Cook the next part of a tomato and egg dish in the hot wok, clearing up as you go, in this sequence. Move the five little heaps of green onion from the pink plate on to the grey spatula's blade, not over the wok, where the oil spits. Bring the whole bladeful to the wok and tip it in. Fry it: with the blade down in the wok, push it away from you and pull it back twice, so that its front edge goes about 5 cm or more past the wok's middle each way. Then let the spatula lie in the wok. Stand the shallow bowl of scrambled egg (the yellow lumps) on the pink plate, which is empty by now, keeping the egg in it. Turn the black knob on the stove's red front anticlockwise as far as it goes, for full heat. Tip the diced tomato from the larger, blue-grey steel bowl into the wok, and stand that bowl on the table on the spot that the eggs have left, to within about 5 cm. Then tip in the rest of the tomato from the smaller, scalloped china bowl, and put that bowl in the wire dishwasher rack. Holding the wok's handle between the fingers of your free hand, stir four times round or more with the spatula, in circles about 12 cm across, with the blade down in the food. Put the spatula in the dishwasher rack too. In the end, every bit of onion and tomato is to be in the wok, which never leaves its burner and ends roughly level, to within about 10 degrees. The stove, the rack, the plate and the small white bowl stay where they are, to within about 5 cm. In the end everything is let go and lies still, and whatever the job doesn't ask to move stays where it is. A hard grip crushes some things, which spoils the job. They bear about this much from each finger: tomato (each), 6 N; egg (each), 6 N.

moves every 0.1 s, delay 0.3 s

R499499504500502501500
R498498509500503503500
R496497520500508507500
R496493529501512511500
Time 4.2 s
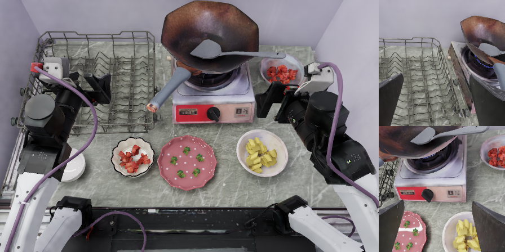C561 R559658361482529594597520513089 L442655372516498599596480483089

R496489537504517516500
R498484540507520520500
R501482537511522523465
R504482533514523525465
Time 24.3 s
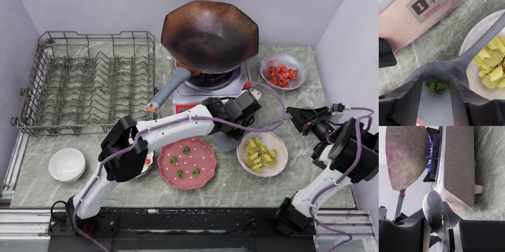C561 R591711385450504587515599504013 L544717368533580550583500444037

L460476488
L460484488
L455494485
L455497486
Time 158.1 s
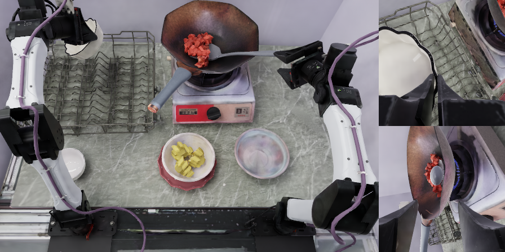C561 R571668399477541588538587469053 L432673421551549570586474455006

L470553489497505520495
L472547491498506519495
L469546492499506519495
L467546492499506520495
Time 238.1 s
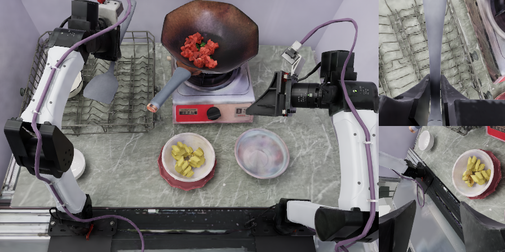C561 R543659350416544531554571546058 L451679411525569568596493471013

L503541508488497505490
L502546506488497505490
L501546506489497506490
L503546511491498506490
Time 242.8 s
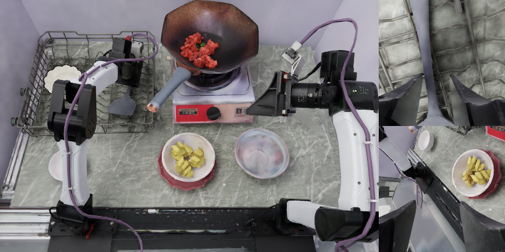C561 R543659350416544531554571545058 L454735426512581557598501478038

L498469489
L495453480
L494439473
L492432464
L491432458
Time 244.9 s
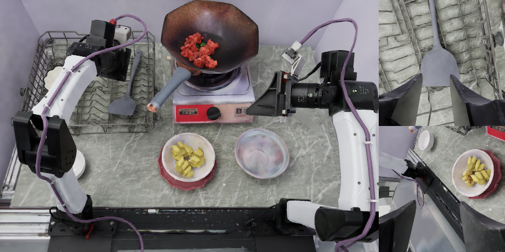C561 R543659350416544531554571545058 L450698405512581558597502478038

L500503500
L501503500
L501503500
L501503500
L501503500
L501503500
L500503500
L500503500
L500503500
L500503500
L500503500
L500503500
L500503500
L500503500
L500503500
L500502500
L500503500
L500503500
L500502500
L500502500
L500502500
L500502500
hold
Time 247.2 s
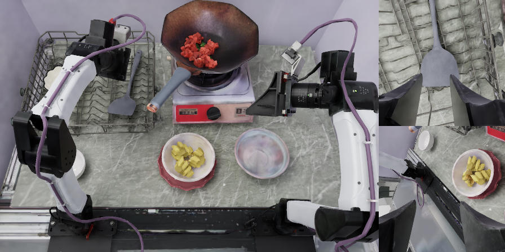C561 R543659350416544531554571545058 L449698405512581558597501478038

done
